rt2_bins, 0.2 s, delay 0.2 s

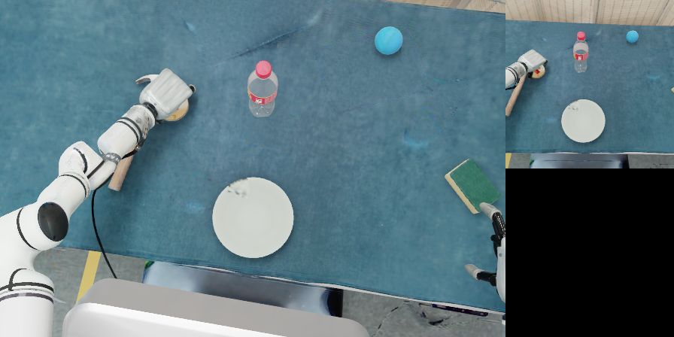R 316 -418 241, 37 58 -72, 86 7 50, 105, tips -42 64 139, -52 162 136, -39 79 76, -54 83 61, -64 75 55. L 551 205 21, 3 2 -100, 83 -56 1, 74, tips -2 74 143, 12 139 150, 18 84 88, 28 75 78, 50 74 68. Camera 225 -26 1107, 18 2 -98, 13 -99 0

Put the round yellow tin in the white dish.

0 128 128 128 128 128 128 0 128 128 128 128 128 128 128 128 128 128 128 128 128 128 128 104 106 141 128 128 109 186 128 128 128 128 128 128 128 128 128 128 128 128 128 128 128
